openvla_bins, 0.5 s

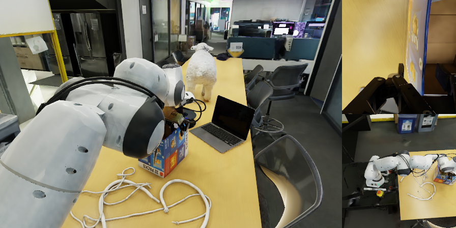R 32 89 982, 8 81 58, -84 -25 48, 50. Camera 706, -1 -90 -44

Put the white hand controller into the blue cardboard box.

117 91 92 128 128 128 173
